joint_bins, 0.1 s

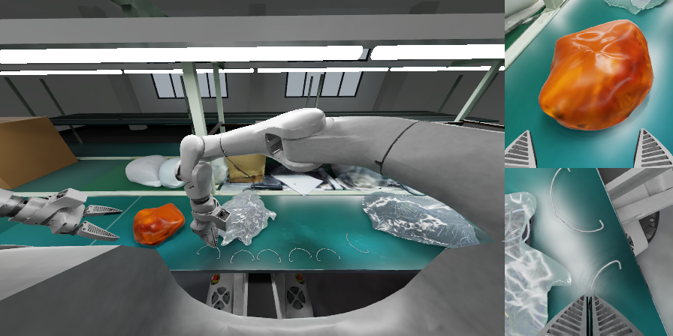R joints 7 22 -108 -54 -45 73 32, 96 183 40, 0 -1 -100, -91 41 -1, 2. L joints 120 79 -31 -61 -27 -14 -76, 146 582 98, 41 -41 -82, -85 -50 -18, 119. Base. Camera -245 25 580, 87 0 -49, 0 -100 -1

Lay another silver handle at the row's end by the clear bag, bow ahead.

127 129 128 129 126 128 127 0 128 128 128 128 128 128 128 253 128 128 128
